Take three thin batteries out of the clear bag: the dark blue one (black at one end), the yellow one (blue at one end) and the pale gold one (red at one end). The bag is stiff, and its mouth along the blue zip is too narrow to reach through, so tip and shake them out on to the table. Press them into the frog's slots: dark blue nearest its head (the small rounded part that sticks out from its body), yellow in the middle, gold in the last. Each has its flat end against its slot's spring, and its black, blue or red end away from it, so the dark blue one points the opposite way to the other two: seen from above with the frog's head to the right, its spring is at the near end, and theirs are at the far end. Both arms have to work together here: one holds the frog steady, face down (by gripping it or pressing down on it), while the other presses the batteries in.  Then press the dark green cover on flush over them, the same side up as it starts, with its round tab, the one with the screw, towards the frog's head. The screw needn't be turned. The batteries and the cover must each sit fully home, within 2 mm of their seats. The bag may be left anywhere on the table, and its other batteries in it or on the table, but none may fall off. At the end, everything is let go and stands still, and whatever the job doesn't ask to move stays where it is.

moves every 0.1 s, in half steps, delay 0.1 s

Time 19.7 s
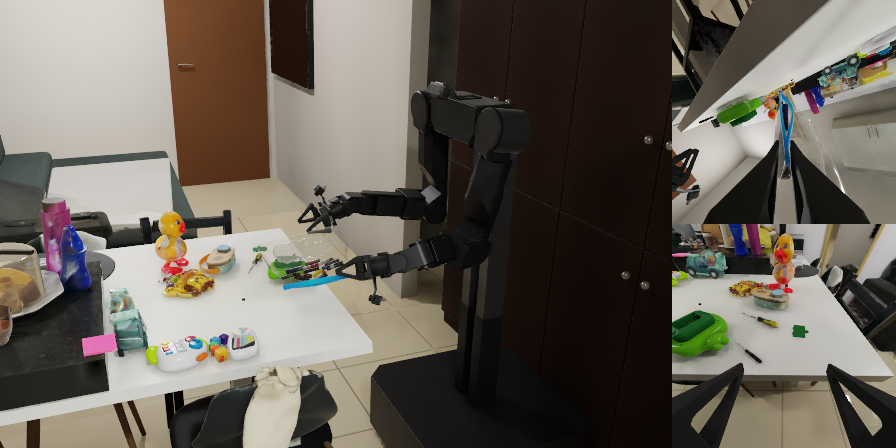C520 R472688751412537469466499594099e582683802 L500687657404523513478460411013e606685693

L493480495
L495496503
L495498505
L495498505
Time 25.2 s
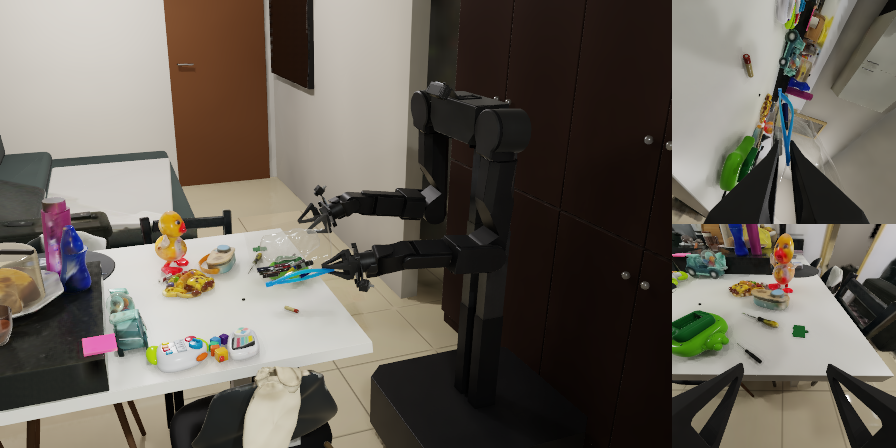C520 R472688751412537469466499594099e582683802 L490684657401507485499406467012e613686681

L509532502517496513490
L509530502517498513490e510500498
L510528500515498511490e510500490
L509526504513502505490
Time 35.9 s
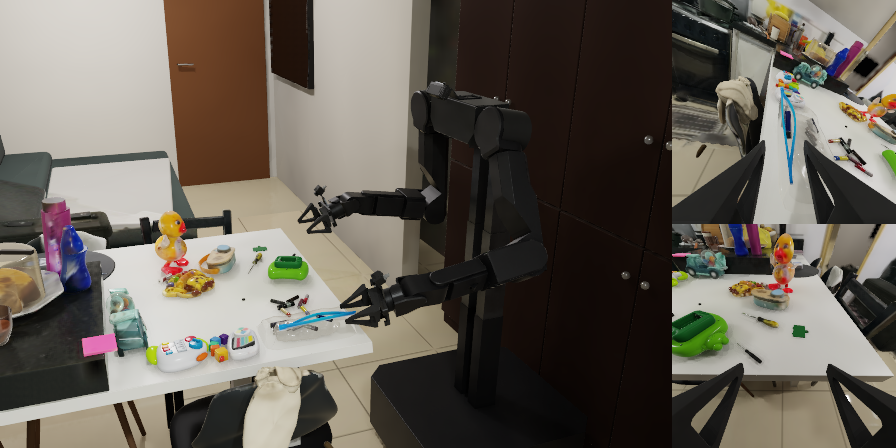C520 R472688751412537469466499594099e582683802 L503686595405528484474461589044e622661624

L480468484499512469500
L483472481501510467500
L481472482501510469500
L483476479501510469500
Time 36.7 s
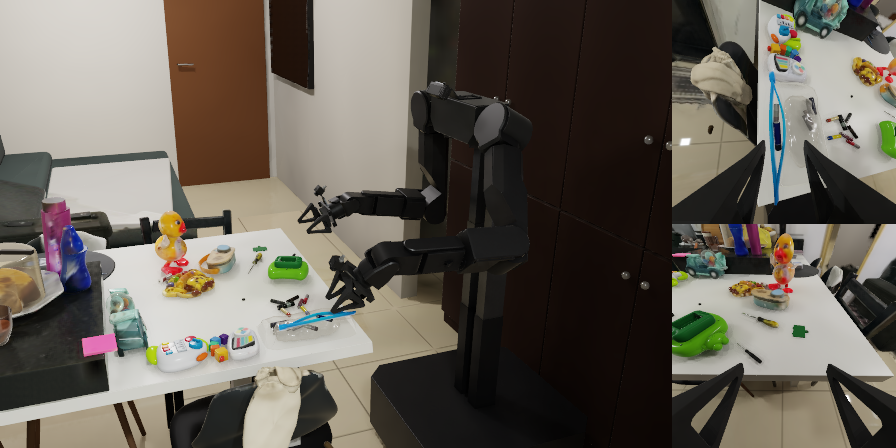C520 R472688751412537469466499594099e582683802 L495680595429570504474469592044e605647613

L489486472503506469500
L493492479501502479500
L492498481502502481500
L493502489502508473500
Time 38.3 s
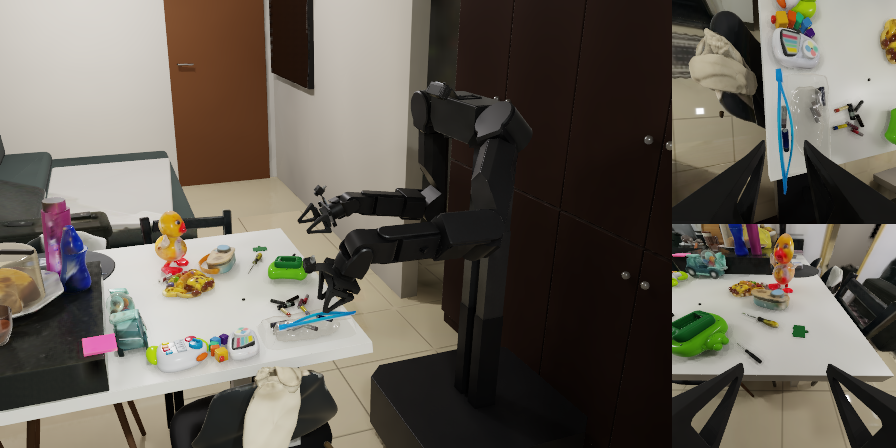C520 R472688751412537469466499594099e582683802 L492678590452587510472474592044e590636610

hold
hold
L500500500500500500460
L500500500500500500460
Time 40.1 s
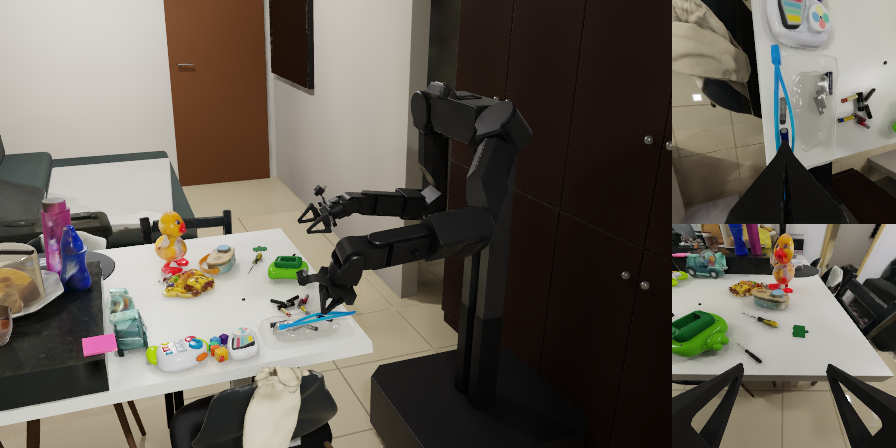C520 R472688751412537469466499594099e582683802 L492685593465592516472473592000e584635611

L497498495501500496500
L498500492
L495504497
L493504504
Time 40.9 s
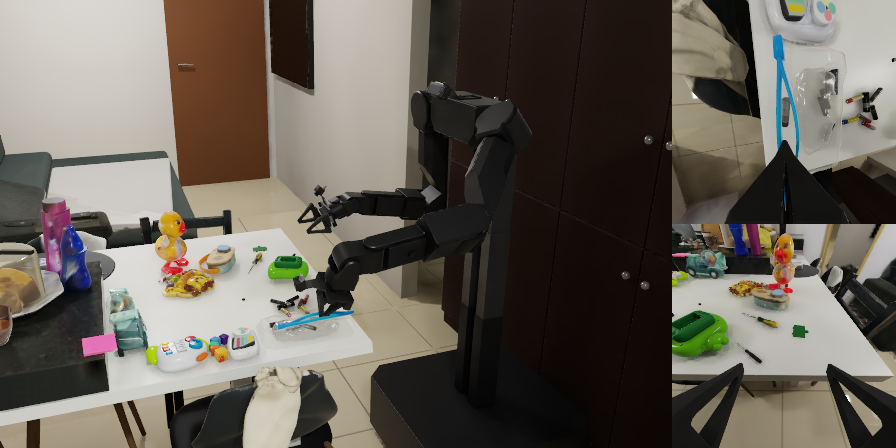C520 R472688751412537469466499594099e582683802 L491688593467593517472474592000e580632611

L494512501e488488501
L500500500500500500500
L500500500
hold
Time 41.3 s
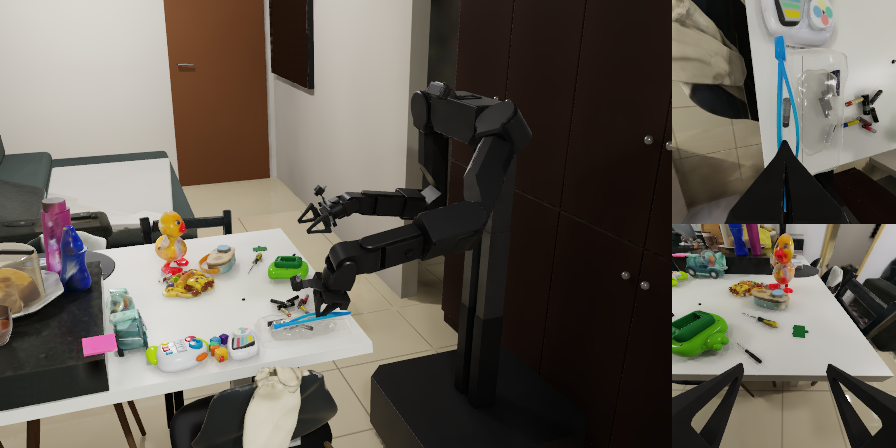C520 R472688751412537469466499594099e582683802 L489689594466593516473474593000e579631612

hold
L501482496
L504466491
L503450485
L502440481
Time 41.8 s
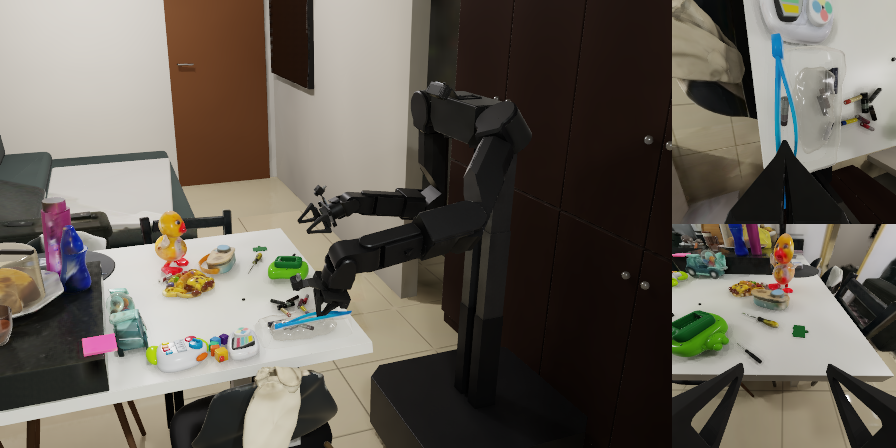C520 R472688751412537469466499594099e582683802 L490688595469593517473474593000e579631611

L505434470
L504426464497498507500
L500444471497498507500
L499464480499498504500e508476488
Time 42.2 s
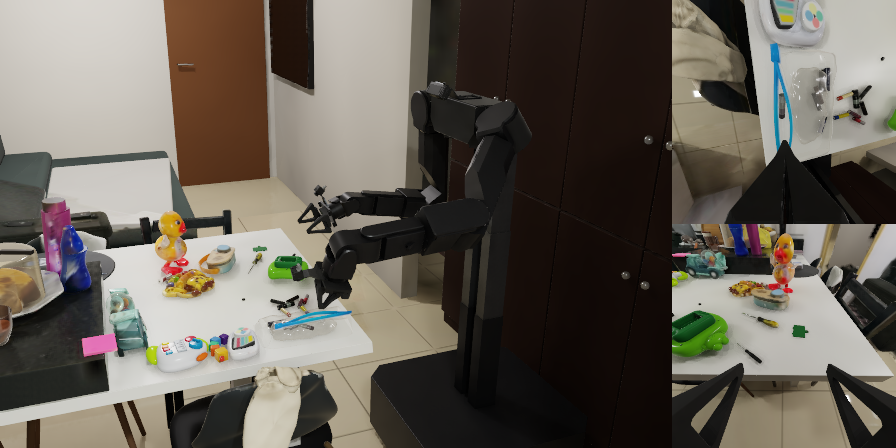C520 R472688751412537469466499594099e582683802 L491681594469594517474474593000e580629610

L503480485e506482490
L505482478
L507482476
L507482476
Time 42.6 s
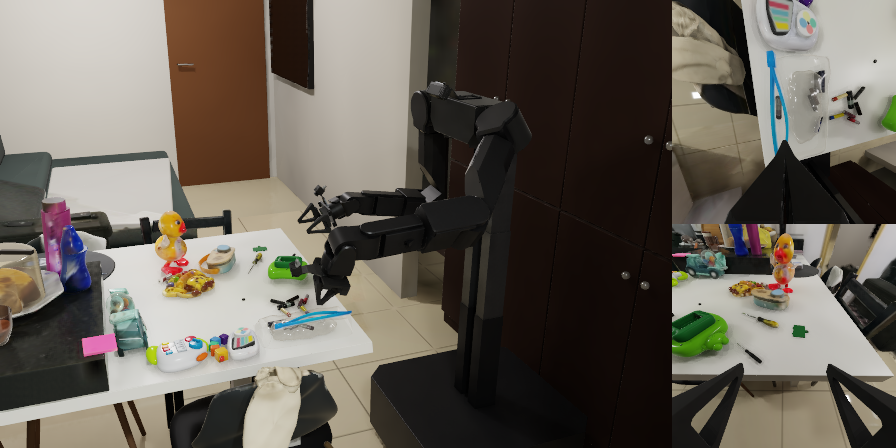C520 R472688751412537469466499594099e582683802 L490679594469593518475473593000e580627609

L504484481
L500490492
L498496500
hold
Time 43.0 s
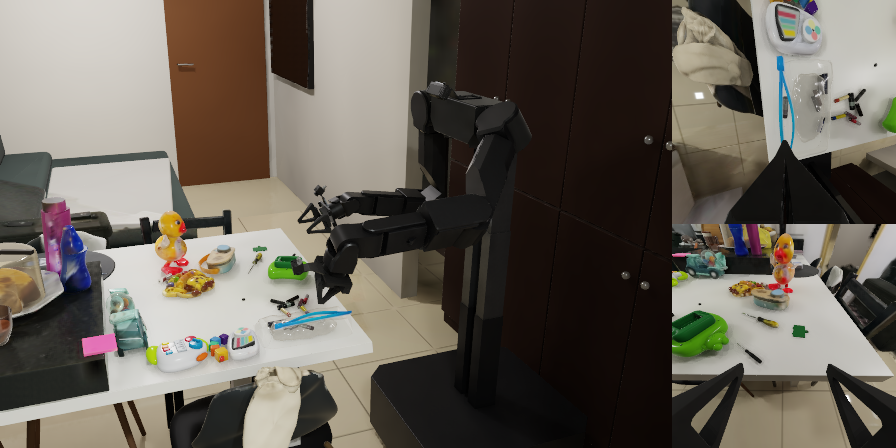C520 R472688751412537469466499594099e582683802 L491677591468593517474474593000e581626608

hold
L511502504497494515540
L522504507495490530540
L542514515491494533537
L542520521493492530516
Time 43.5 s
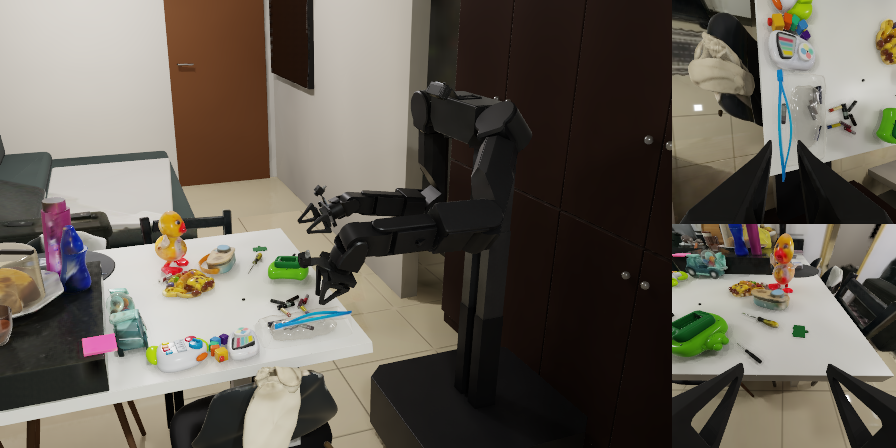C520 R472688751412537469466499594099e582683802 L491676590453587511472473592035e589629607

L532506525493492532500
L527496527491494535500
L532500523491494535500
L535506521493492532500
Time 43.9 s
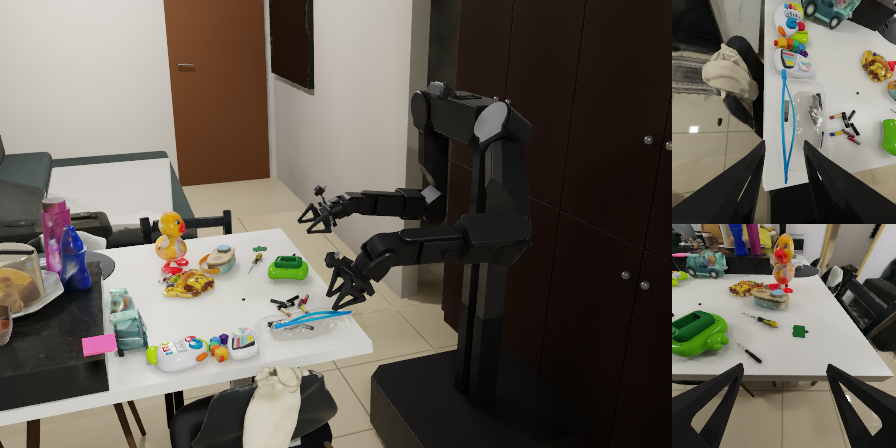C520 R472688751412537469466499594099e582683802 L497677592432573501471471591044e606637607

L535508521495490532500
L534506521495492532500
L535506521495492532500
L537508516493490532500
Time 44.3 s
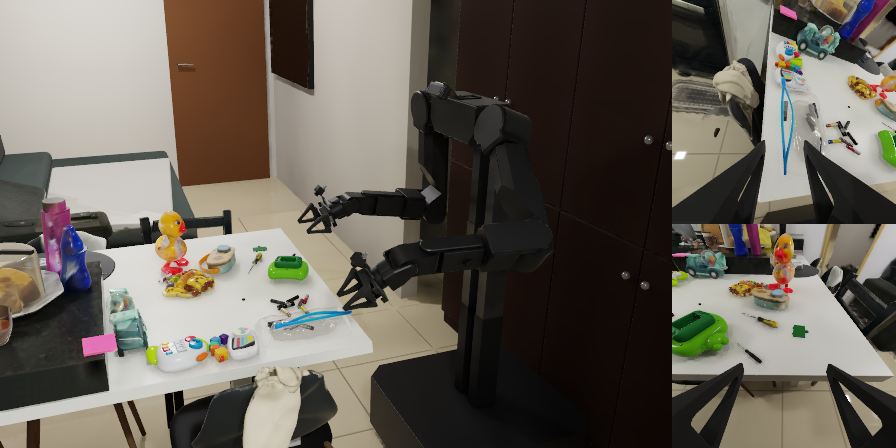C520 R472688751412537469466499594099e582683802 L503678594416553492471468590044e620643609

L535508519493490532500
L532512523495490532500
L530512524495490532500
L528518533497492531500
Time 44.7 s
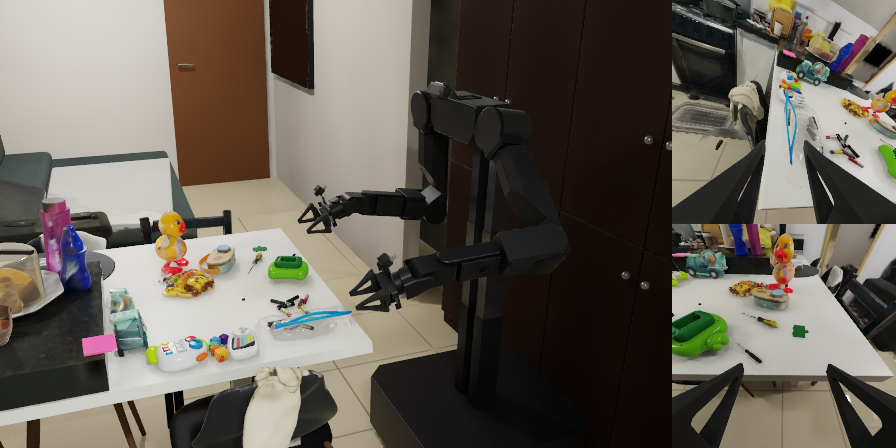C520 R472688751412537469466499594099e582683802 L510677594406529480470466589044e630647614

L527522531497490531500
L526522525497488531500e521556555
L519540529501492520500e512550551
L514556526504496507500
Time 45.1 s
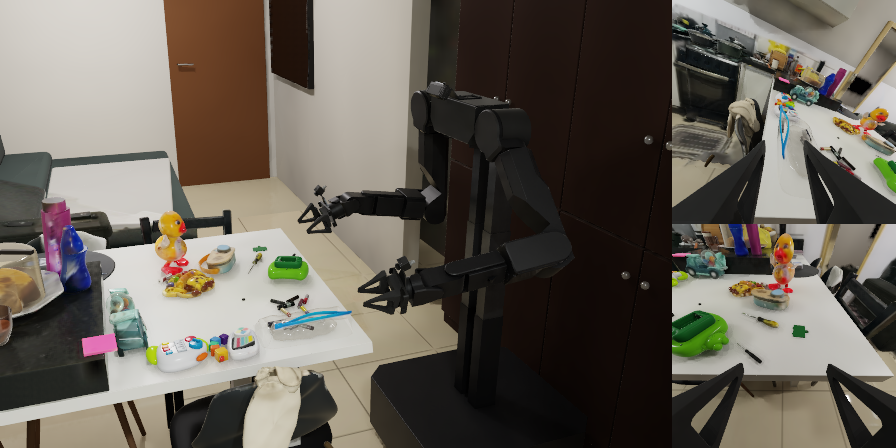C520 R472688751412537469466499594099e582683802 L515677598404504473474463589044e635655621

L512552516500498500500
L507546515
L503546522
L502546526
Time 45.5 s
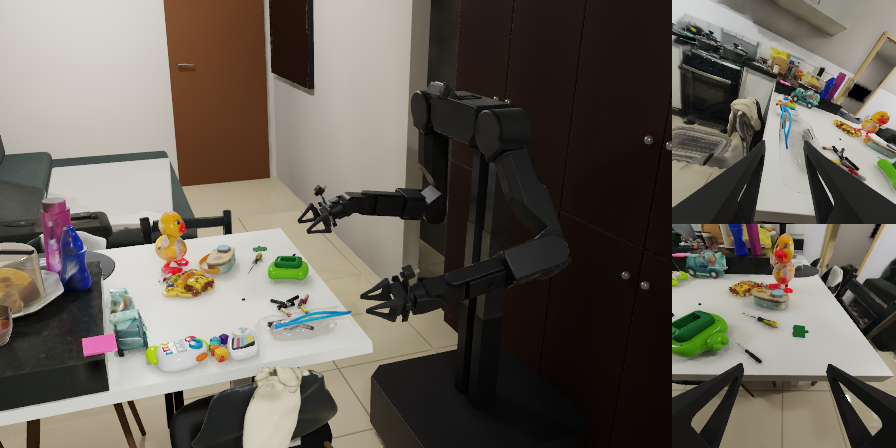C520 R472688751412537469466499594099e582683802 L516682599404501471473463589044e635658624

L503540522
L501534520
L501534520
L501534520
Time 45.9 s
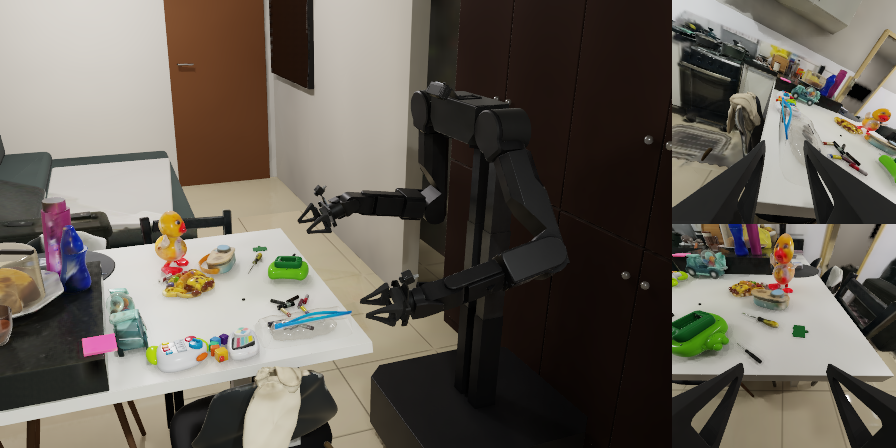C520 R472688751412537469466499594099e582683802 L516686601404501471473463589044e635660626

L501532520
L500526516
L500520516
L499516515
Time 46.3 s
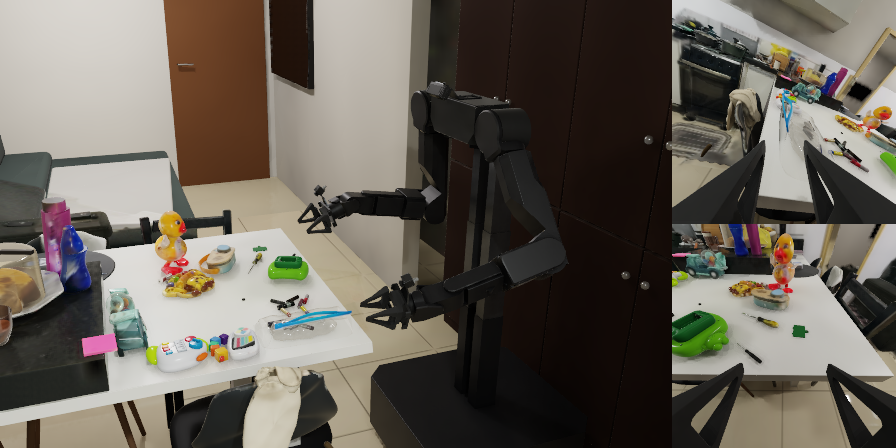C520 R472688751412537469466499594099e582683802 L516688601404502471473463589044e634660627

L499516515
L499516515
L499516515
L501512512
L501508506
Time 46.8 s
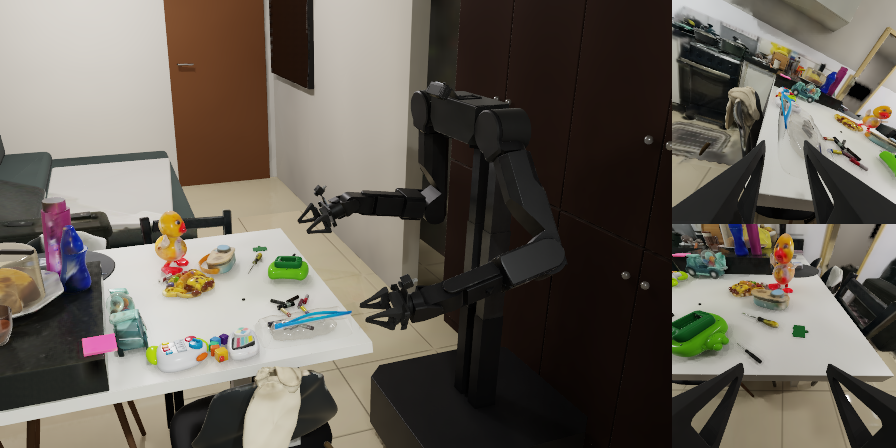C520 R472688751412537469466499594099e582683802 L516689603404502471473462589044e634661627

L502506502
L502504502
L500504502
hold
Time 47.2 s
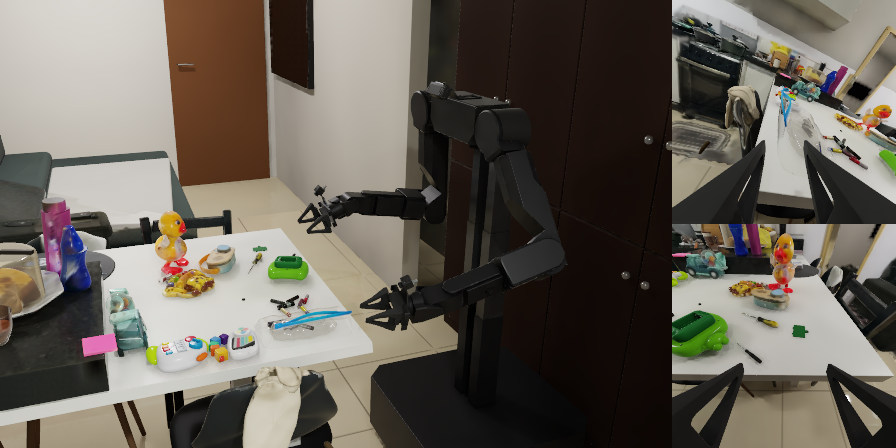C520 R472688751412537469466499594099e582683802 L516690603404502471473462589044e634661627

hold
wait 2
L483500496
L465500491
L457500489
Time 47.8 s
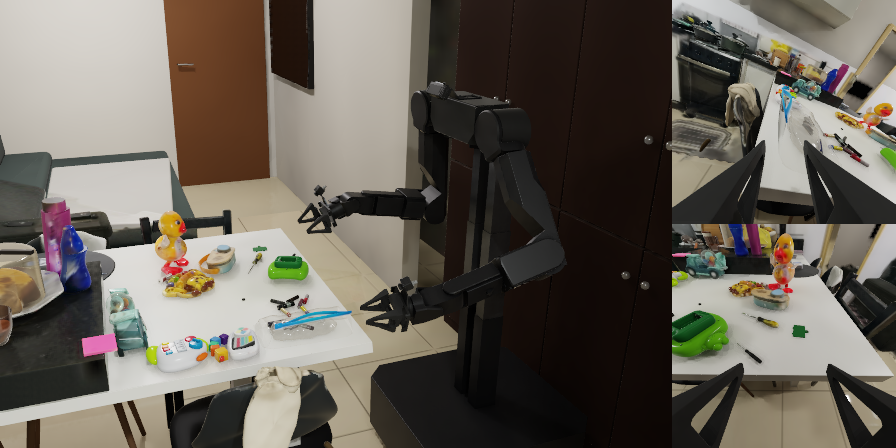C520 R472688751412537469466499594099e582683802 L516692603404504471472462588044e633662628

L454486486
L466490487
L482498492
L485498495
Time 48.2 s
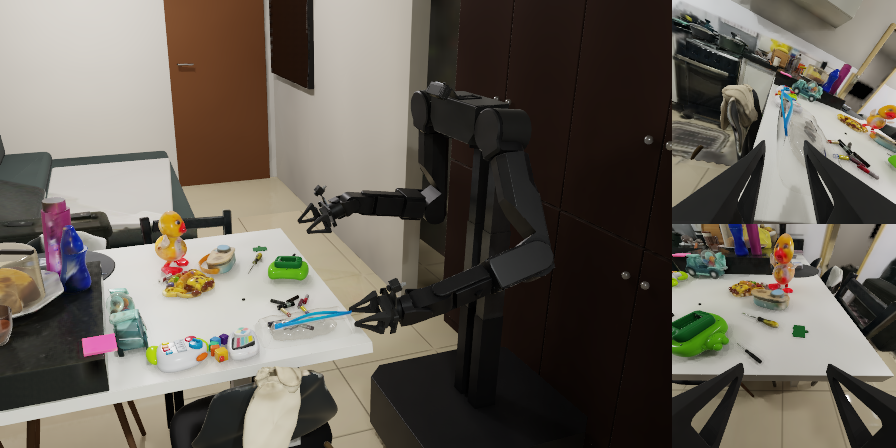C520 R472688751412537469466499594099e582683802 L509692601404503471472462588044e627663627

L483496496
L478492495
L476490495
L478492495
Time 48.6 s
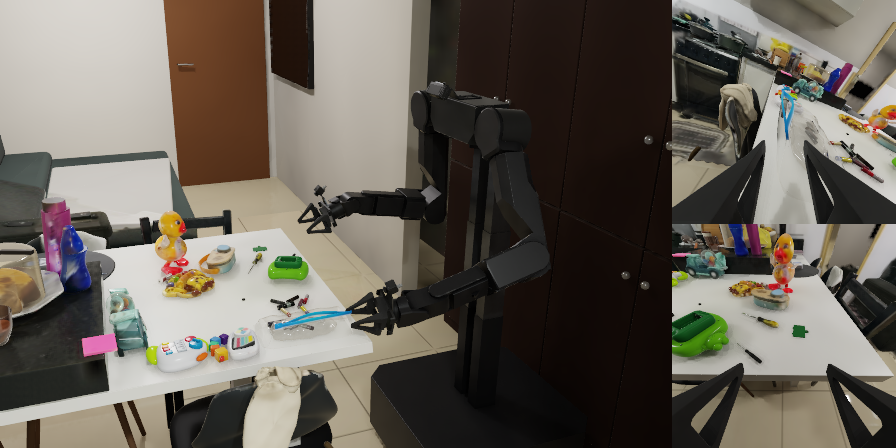C520 R472688751412537469466499594099e582683802 L507692601404504471472462588044e625663627

L480492494
L487494497
L491492496
L494492499
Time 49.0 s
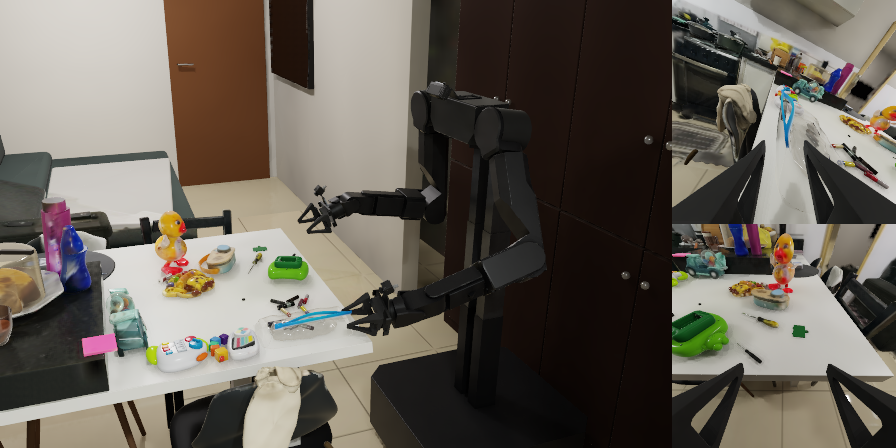C520 R472688751412537469466499594099e582683802 L505692600404504471472462588044e622663627

L494492499
L494492499
L494490499
L494492499
L496494499
hold
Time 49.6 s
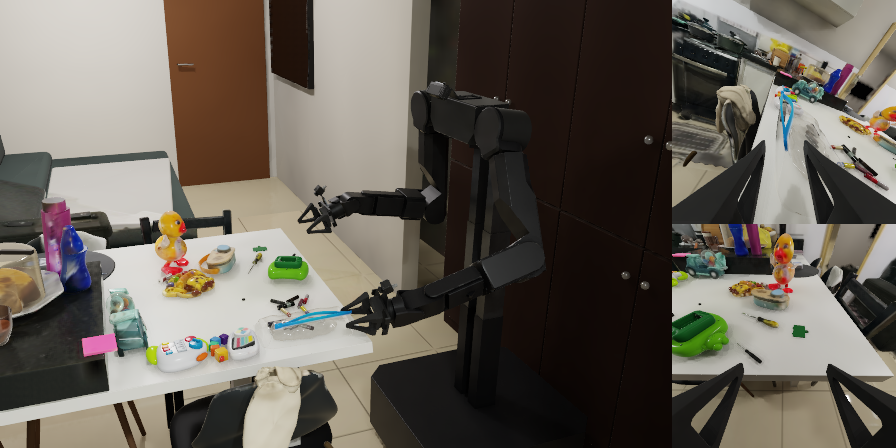C520 R472688751412537469466499594099e582683802 L504692600404503471472462588044e622663627

hold
L500500500502500500460
L500500500502500500460
L500498500500498502471
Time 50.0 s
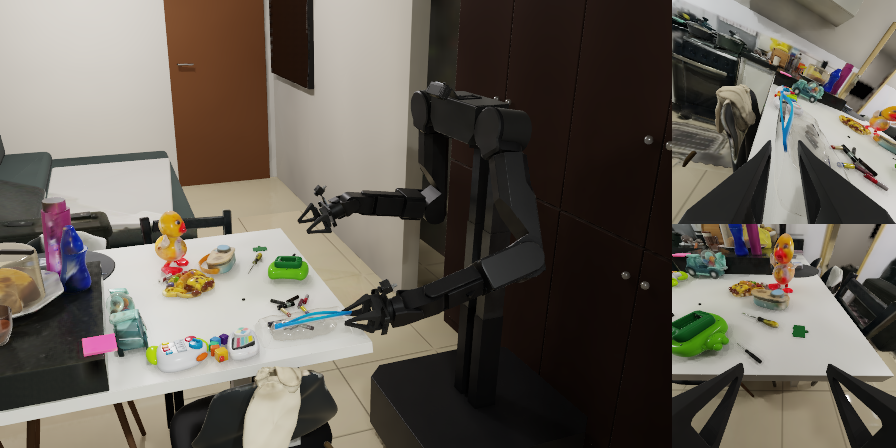C520 R472688751412537469466499594099e582683802 L504692600404503472472462588020e622663627

L500498500500500502491
L500498500502500500491
L502500498500500500491
L501488504513506503491
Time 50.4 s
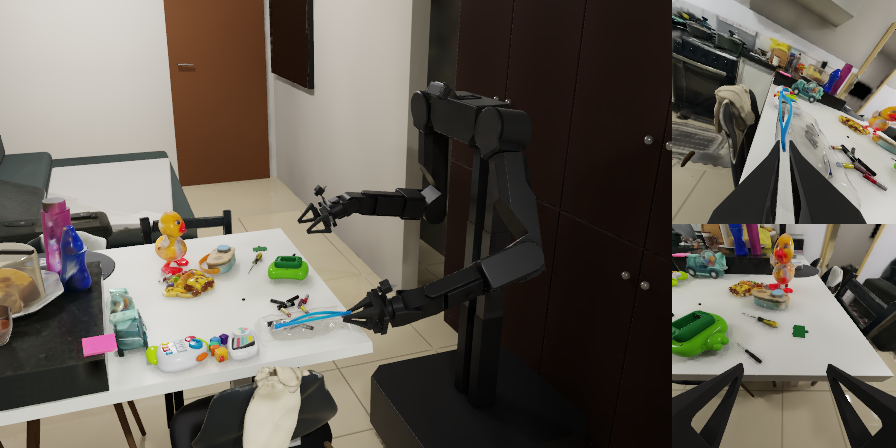C520 R472688751412537469466499594099e582683802 L504692601404503472473462588010e621663627

L501480506528510506491
L503476512530512507491
L502472518529510510491
L501476524530508514491
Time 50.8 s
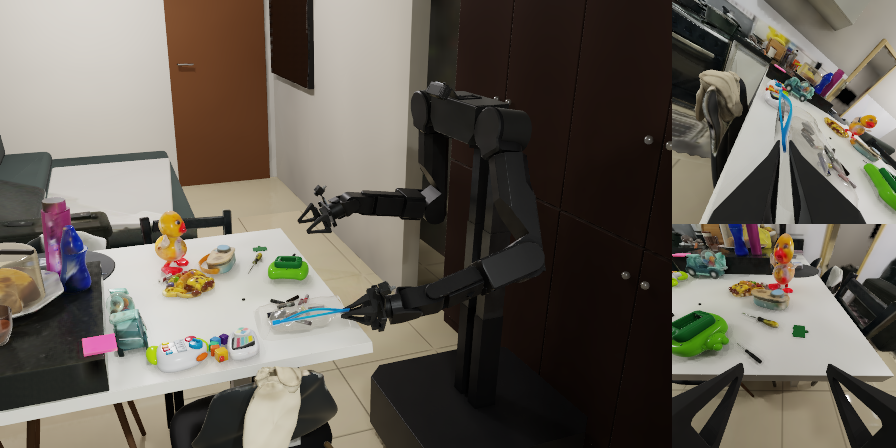C520 R472688751412537469466499594099e582683802 L503691603402506479479447582010e622663627

L504486528532506513491
L503500538534504513491
L500498547534506515491
L500498547534506513491
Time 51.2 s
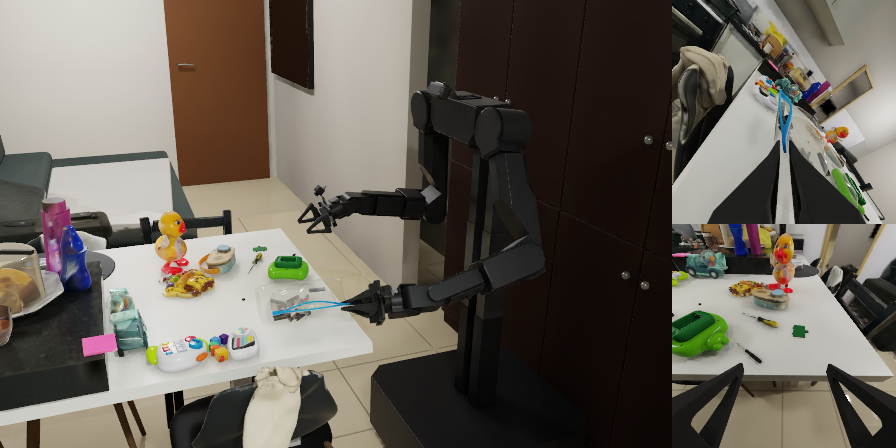C520 R472688751412537469466499594099e582683802 L502688609401501484489426566010e623666630

L502494543533506511491
L503494542535506510491
L504494544533506511491
L503496542535506510491
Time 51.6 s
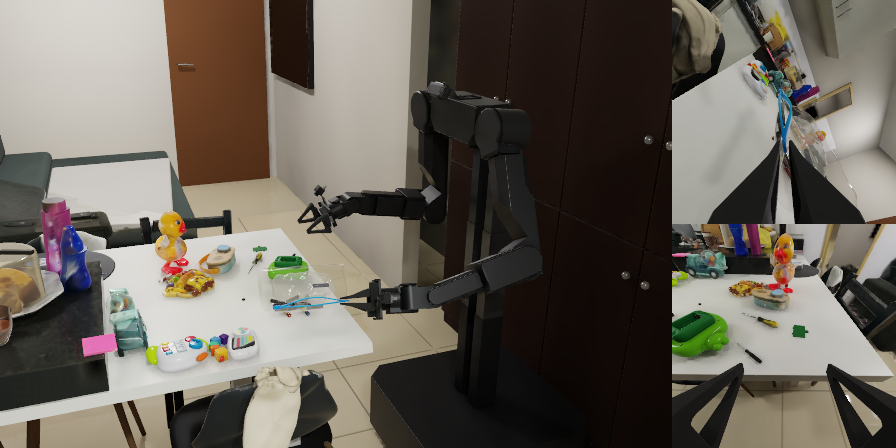C520 R472688751412537469466499594099e582683802 L502689618401498488496411546010e623670636

L502496536533506511491e505522538
L501492522518504508491e502516528
L504494516518500506491
L505494513520502506491
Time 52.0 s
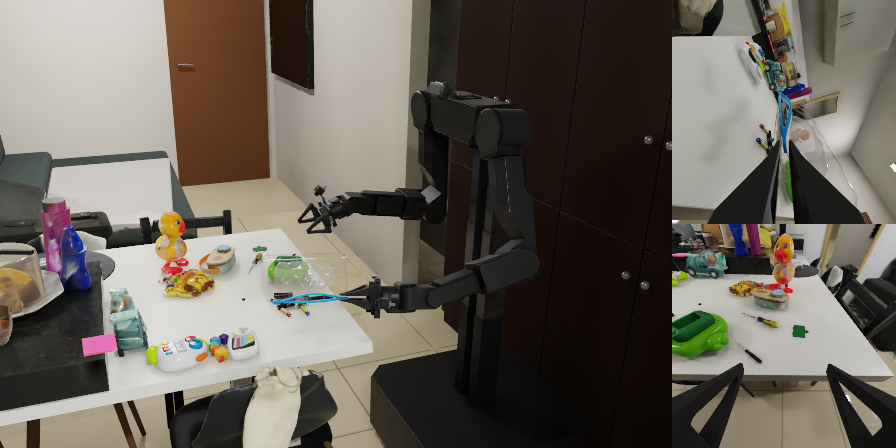C520 R472688751412537469466499594099e582683802 L502689624400495491502404527010e623673641

L504496516520502506491
L502498516515502505491
L503498514517502504491
L505498511522502505491
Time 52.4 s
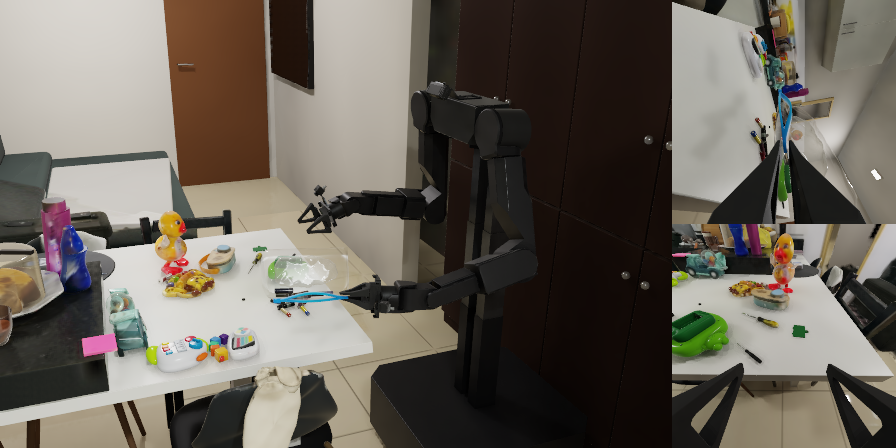C520 R472688751412537469466499594099e582683802 L502690627400494492505401515010e623675644

L505498515522502505491
L505498511515500505491
L504494507505500503491
L504492501
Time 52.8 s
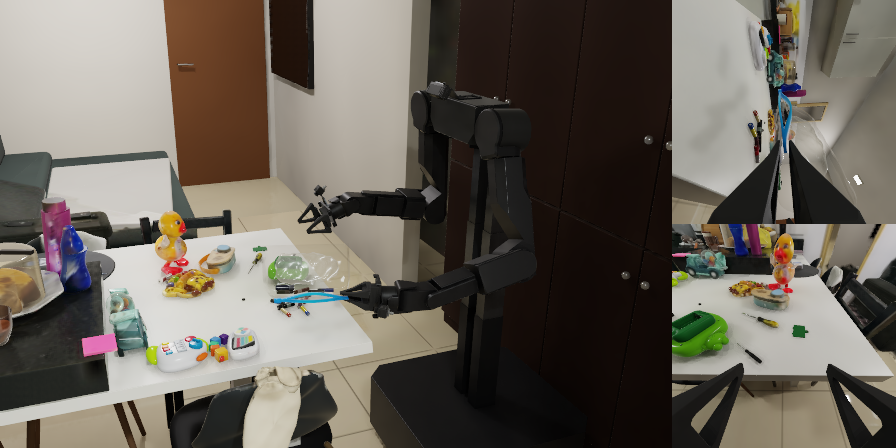C520 R472688751412537469466499594099e582683802 L502690629401493493507400503010e624676646

L504492499
L504494499
L503494497
L504494499
L502496500
